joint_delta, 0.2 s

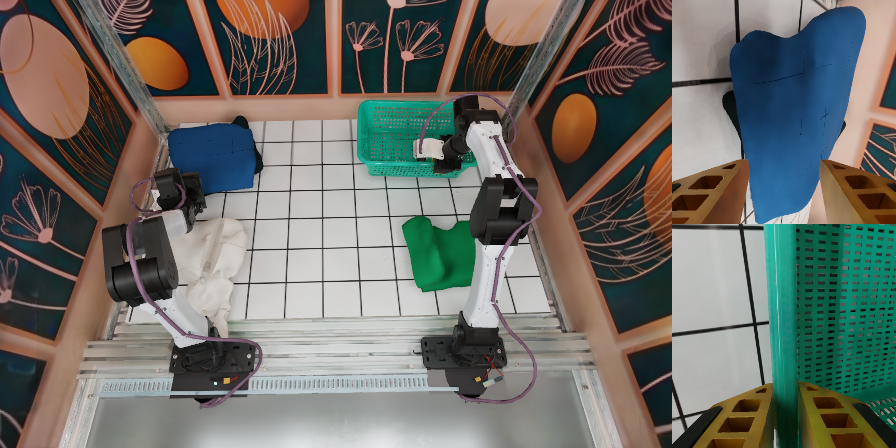R joints -1 128 117 -64 -12 -89, 497 -292 106, 26 20 -94, 96 -7 26, 13. L joints 14 100 49 15 6 -86, 451 396 83, 81 9 -59, 58 7 81, 41. Camera -165 5 946, 49 0 -87, -2 -100 -1

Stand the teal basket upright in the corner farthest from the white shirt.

R409496574412452378487 L534389526370592565501
